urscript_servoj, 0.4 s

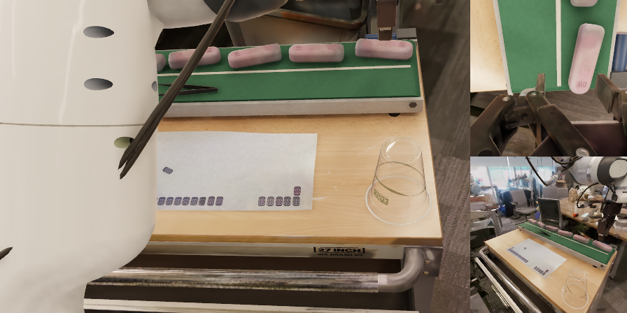R joints -4 41 -20 -79 16 118 67, 694 -225 127, 0 0 -100, 100 -3 0, 54. Camera -120 -195 697, 66 22 -72, 15 -98 -16
servoj([-0.0694, 0.7182, -0.3413, -1.3716, 0.2722, 2.0652, 1.1615])
rq_move(96)

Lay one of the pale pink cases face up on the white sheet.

servoj([-0.0803, 0.8121, -0.3427, -1.2424, 0.2934, 2.0277, 1.2529])
rq_move(95)
